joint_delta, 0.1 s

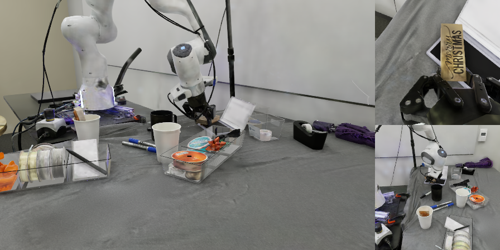R joints 20 29 10 -133 61 152 38, 395 299 28, -19 46 -87, 92 38 1, 52. Camera 1236 -448 353, -75 59 -29, 62 79 0

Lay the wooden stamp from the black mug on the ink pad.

R503496496499490495512514
